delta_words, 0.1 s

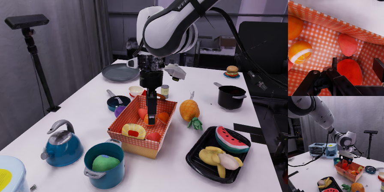R 25 395 532, 1 97 -23, 0 -23 -97, 64. Camera 511, 0 50 87, 100 0 0

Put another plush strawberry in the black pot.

R right 2 down 5 away 3 tipaway 1 ccw 1 tipright 1 open 1
